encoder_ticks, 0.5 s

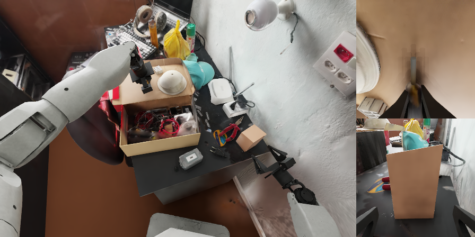R joints 20 -23 2 89 -21 20 37, 473 -243 57, 78 63 -4, 63 -78 0, 88. L joints 44 45 -51 -75 -47 -37 63, 702 318 153, 25 -10 -96, -46 86 -21, 14. Torso joints -241. Base. Head 10 59. Camera 150 70 790, 50 9 -86, 17 -98 0
2273,1781,2070,3058,1807,2273,2469,88,2553,2557,1464,1200,1512,1626,2766,14,-241,0,0,2048,2164,2721

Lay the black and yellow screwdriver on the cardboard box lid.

2270,1783,2071,3056,1807,2273,2467,89,2556,2557,1462,1205,1512,1620,2760,41,-241,0,0,2048,2164,2720
